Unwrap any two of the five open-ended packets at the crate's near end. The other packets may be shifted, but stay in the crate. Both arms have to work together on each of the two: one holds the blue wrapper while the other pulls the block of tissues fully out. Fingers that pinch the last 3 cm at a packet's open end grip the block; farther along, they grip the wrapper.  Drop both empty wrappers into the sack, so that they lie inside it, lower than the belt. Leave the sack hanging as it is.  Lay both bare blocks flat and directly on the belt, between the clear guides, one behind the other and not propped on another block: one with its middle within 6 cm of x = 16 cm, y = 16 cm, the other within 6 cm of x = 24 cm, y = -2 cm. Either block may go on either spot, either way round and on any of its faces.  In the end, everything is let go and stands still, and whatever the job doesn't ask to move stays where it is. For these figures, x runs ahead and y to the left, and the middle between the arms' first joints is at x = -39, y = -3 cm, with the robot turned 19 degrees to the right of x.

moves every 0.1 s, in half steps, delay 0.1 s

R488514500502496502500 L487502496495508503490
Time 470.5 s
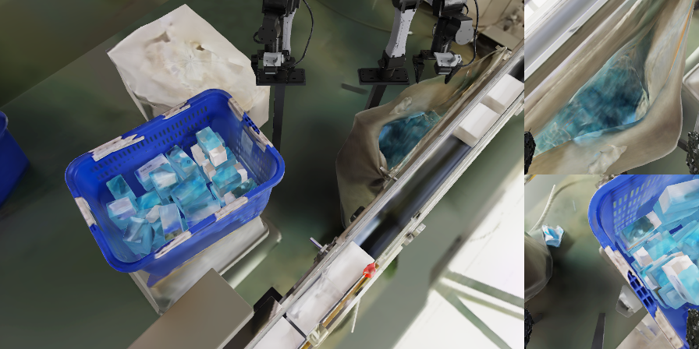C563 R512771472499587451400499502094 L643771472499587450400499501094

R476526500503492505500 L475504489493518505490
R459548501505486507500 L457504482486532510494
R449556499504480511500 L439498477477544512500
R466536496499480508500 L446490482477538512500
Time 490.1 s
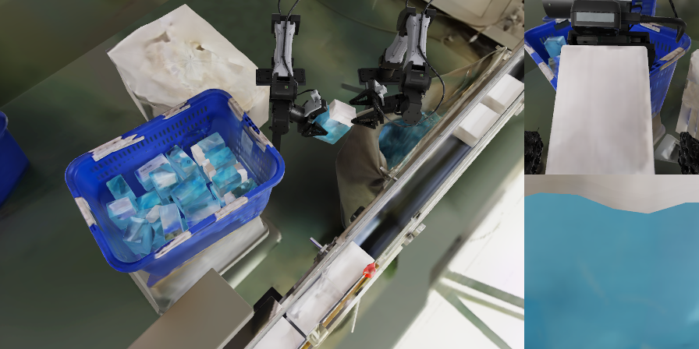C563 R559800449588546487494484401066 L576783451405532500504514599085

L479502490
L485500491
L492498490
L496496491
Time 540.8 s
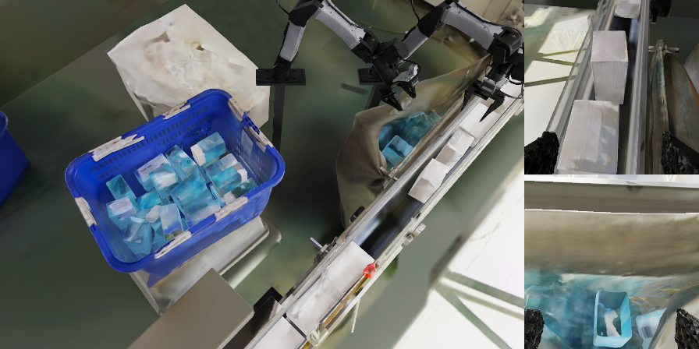C563 R633799473559553439429498430081 L670774440448546428419499559065

R501490504
hold
R500504500
hold
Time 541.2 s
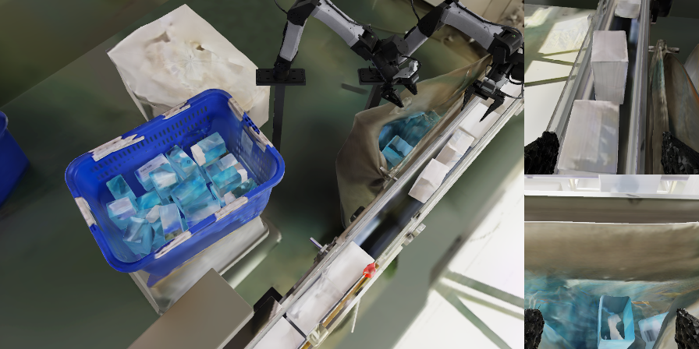C563 R633796473560552439429500430081 L670774440448546428419499559065

hold
hold
hold
hold
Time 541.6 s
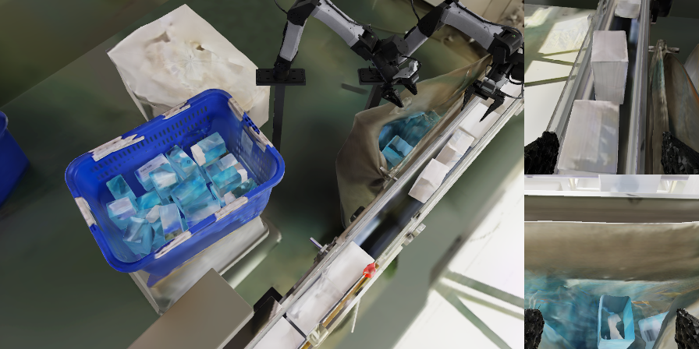C563 R633796473560552439429500430081 L670774440448546428419499559065

hold
hold
hold
hold
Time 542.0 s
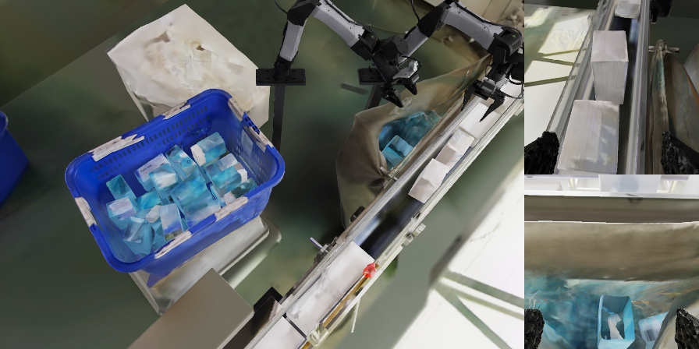C563 R633796473560552439429500430081 L670774440448546428419499559065

hold
hold
hold
hold
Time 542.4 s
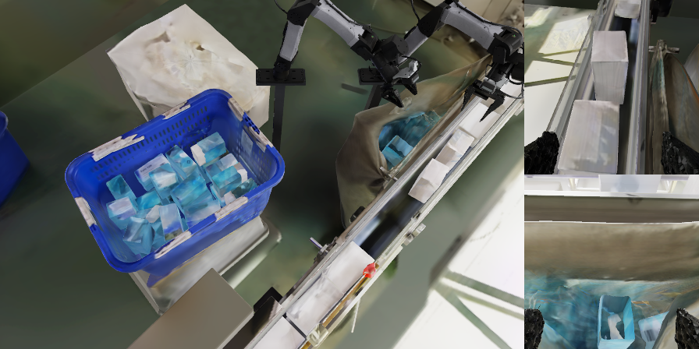C563 R633796473560552439429500430081 L670773440448546428419499559065

done
